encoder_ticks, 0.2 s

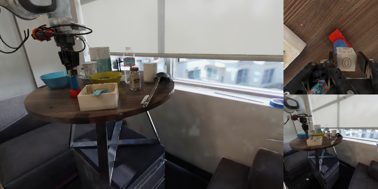R joints -32 -26 33 -133 14 111 -1, 436 40 108, 0 0 -100, 10 100 0, 46. Camera 66 -596 240, 76 54 -36, 56 -83 -5
1680,1754,2426,536,2211,3306,2042,46

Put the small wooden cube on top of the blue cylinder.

1682,1751,2423,545,2211,3294,2037,56
